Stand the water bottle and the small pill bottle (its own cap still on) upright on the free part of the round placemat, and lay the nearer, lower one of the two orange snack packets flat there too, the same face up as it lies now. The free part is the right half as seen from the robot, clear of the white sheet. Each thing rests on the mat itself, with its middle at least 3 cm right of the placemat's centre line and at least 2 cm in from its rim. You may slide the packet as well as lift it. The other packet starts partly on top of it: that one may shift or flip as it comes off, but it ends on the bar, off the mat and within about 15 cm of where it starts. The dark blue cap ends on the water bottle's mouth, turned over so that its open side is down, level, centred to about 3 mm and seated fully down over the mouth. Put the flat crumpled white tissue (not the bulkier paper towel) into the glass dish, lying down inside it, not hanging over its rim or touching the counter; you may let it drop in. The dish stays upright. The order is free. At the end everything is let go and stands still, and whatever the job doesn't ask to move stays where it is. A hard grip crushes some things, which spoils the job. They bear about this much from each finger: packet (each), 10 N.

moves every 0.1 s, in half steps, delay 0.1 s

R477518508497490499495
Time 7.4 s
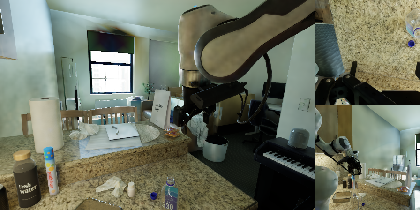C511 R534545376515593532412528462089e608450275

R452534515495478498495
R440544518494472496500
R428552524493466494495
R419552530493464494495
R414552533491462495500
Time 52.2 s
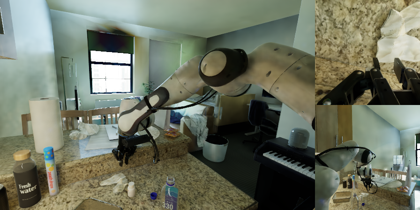C511 R459615433490600501428494431030e553498370

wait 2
R500522500498502501500
R501544497498504501500
R500544500
R497554503
R496556506
R495554509
R492542510
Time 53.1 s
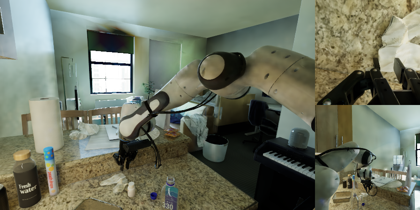C511 R461622431490600499427493432030e553500371

R491536513
R489532514
R488532517
R486532517
R486534517505502502500
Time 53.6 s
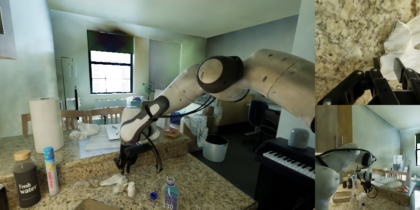C511 R462626431490599499427492432030e553503371

R486534517507502501500
R486532517506502499500
R486526517
R485520516
R486518517
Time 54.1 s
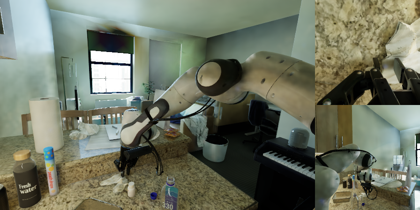C511 R461629431489599499427492433030e552505372

R488518517
R488516517
R487516515
R489516514504500500471
R492514510504500498471
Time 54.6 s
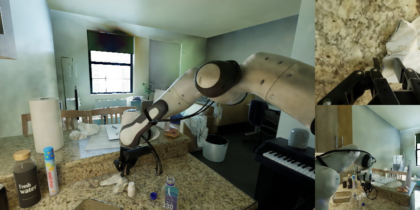C511 R460630431489599500426492433028e552506371

R497510508502500499474
R503508507502500499483
R507508506499500498491
R508506503499500498491
R508506503499500498491
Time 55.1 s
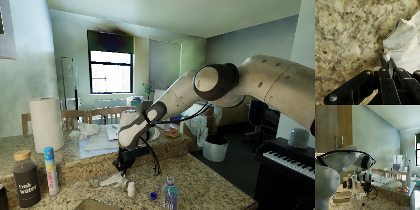C511 R459630432489599501426493433009e550508371

R509506500
R509506500
R509506500
R509506500
R509506500
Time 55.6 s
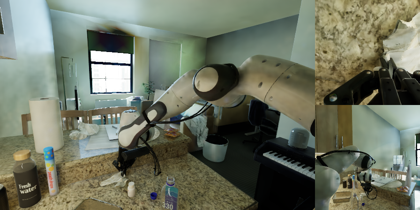C511 R459630433489599502426493433009e551507371

R509506500
R509506500
R509506500
R509506500
R509506500
R509506500
R509506500
R509506500
R509506500
R509506500
R509506500
R509506500
R509506500
R509506500
R509506500
R511506499
R511474495
R514442492
R516396486
R521354477
R521330451498494496492
R526362446496494495492
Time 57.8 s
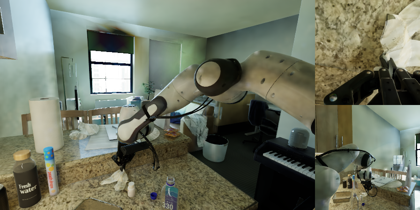C511 R457621434488599503426493433009e551503370

R530368427495492494492
R526386398495488494492
R518390371495484494492
R515404364495482494492
R517416367494482492492
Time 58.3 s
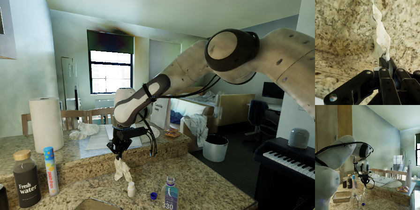C511 R454601423489599503431494428009e554487364

R521428376496484491492
R526446407497488493492
R525450410498488495492
R521452407498488495492
R517448398498486495492
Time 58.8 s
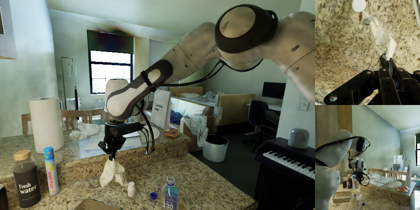C511 R452592406491600501438495422009e555477358

R518454413499488494492
R518454408499488492492
R518454404499486492492
R516454396499484492492
R520460414499488494492
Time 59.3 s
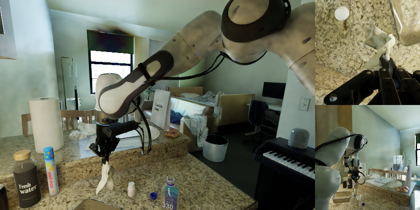C511 R449587392493600500444496417009e555472353

R519462412499488494492
R520464409499486494492
R518466400501484493492
R521468416501488493492
R520472414501488493492
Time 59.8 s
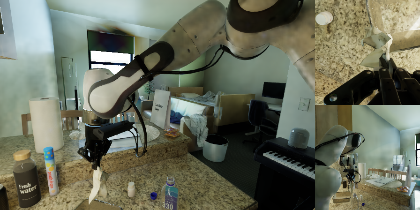C511 R446584377494600499451496413009e555469348

R519474412501486493492
R517476402501484493492
R521476420501486493492
R520478418504486494492
R519478417504486494492
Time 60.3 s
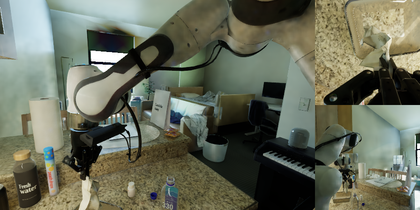C511 R443583362496600498458496409009e553468343

R518480408506484493492
R521480427506488493492
R521500431506488493492
R524520436504486494492
R524526447504488494492
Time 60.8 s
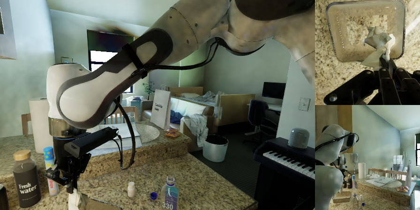C511 R441583348498600499465498406009e551468340

R523548470502492495492
R523564492501494497492
R520556504
R522562519
R522562529
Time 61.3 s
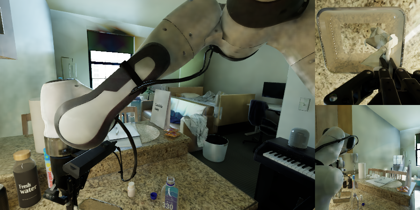C511 R443594344501600499468499405009e547471340

R521546526
R525544535
R527542545
R524528538
R526536543501494502492
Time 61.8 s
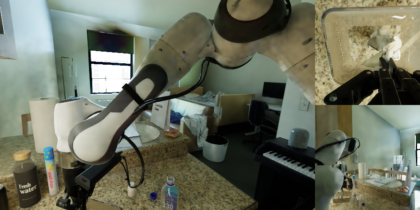C511 R445606352502600500467500406009e545476344

R525542546499492503492
R522532534499492503492
R518536529499492503492
R515534524499492503492
R512532521499492503492
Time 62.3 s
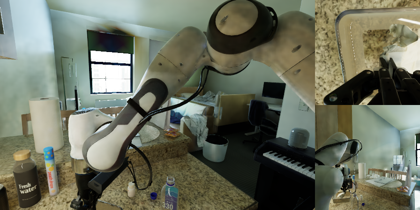C511 R449615359502600500466501406009e544480348

R507518515499492503492
R504514514499492503492
R503510512499492503492
R503510512499492503492
R502508510499492503492
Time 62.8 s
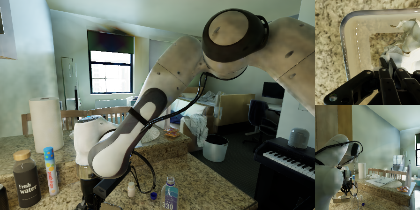C511 R451621362502600500466501406009e543484350

R501506508499492503492
R503504507499492503492
R503504507499492503492
R503504507499492503492
R502502505499492503492
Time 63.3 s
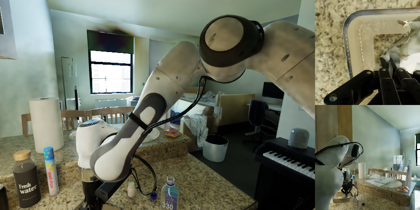C511 R451625364502600500466501406009e542486351

R502496504499490503492
R501492502499490503492
R503488501499492503492
R502488499499492503492
R502488499499492503492
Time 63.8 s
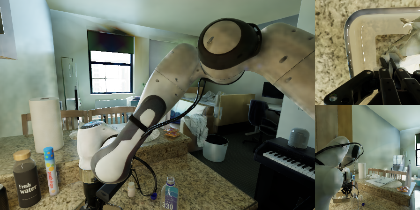C511 R451626365501600500467501406009e542487352

R504488500498494501492
R506488499
R505490498
R506490495
R506492493
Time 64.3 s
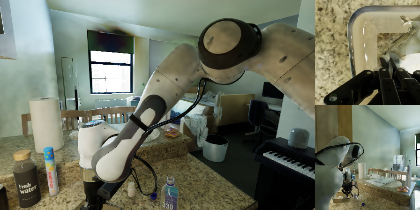C511 R450626366500600500469500405009e542487352

R508494494
R508496494
R507498497
R505498498
hold
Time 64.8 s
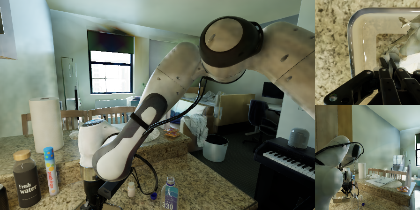C511 R451625365501600500470500405009e543486352

hold
R501500497500502500528
R499500498500500500528
R499500498500500500526
R497500499500500500517
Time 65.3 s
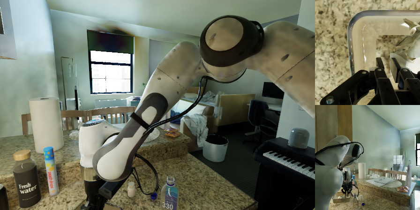C511 R452625365501600499470500405023e543486352

R498500501500500500509
hold
hold
hold
hold
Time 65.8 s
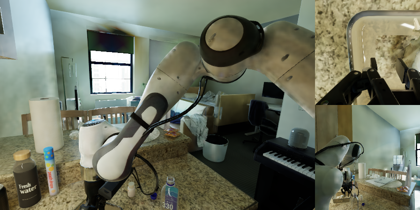C511 R452625365501600499470500405036e543486352

hold
hold
hold
R498476501
R498452501
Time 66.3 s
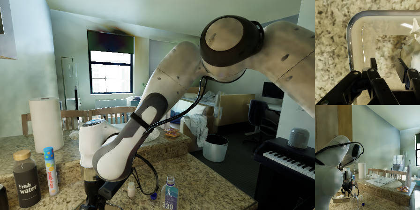C511 R452624365501600499470500405036e543485352

R506412513501506502500
R518382525502512504500
R539398546501522506500
R557424562501532508500
R561458556501530506500
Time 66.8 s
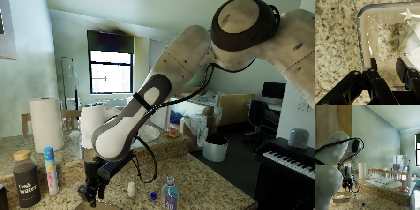C511 R451609369498600500463499407036e548477351

R559482557501536511500
R553492559500540513500
R542496549500536513500
R544492557502538514500
R546488563502542514500
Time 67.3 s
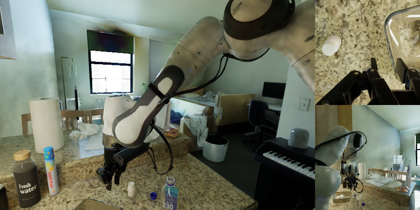C511 R461605382492600500445496417036e557471352

R539488552501536513500
R544486557502538514500
R544486563502542514500
R540488554503536512500
R543488560501538513500
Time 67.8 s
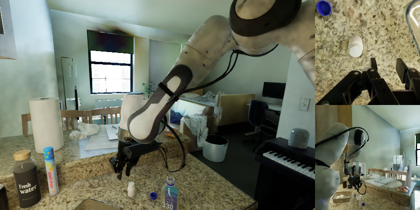C511 R469603394485599503428492431036e562468353

R544488563502542514500
R537488553502536514500
R542488558502538514500
R543488562502540514500
R537488553501536513500
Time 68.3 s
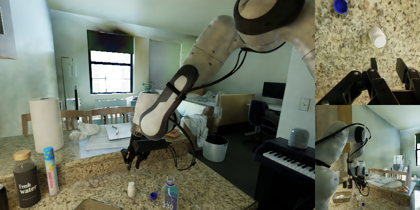C511 R477601406480598508416486448036e566466354

R540488559501538513500
R542486564502542514500
R536488554501536513500
R540488559501538513500
R542488564500540515500
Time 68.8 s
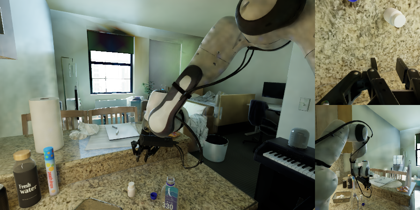C511 R484600418475596513407480468036e569465355

R536488556501536513500
R541490561501538513500
R542488564502540514500
R536490554501536513500
R538490560502538514505
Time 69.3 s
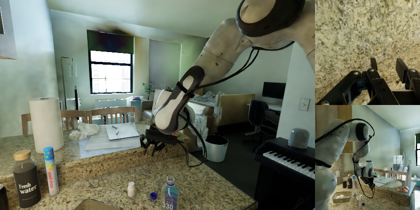C511 R492598430472594520404474489036e572465357

R542488564500540515505
R535490557501534513500
R539492561501536513500
R540490570502540514500
R530492561501536513500
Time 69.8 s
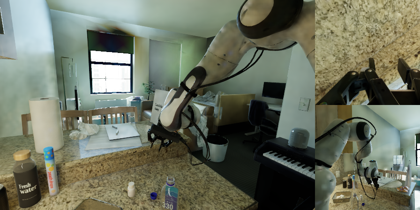C511 R501596441471592526406467510042e574465358

R533492568500538515500
R534492575500540515500
R527494569502536514500
R530496576502538514500
R530500581502540514500
